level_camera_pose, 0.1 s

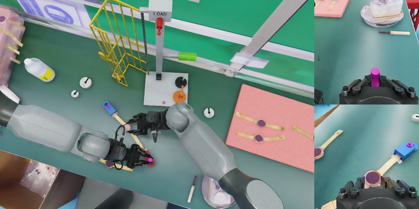R -130 982 134, -69 72 -4, -6 0 100, 37. L -25 945 -8, 66 74 -15, -23 0 -97, 17. Camera 997, 0 97 24, 100 0 0
R468746283431572496494500600037 L494736248566574485477500403017

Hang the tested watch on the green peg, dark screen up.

R465745287431572496494500600000 L492736249563576486478500402000
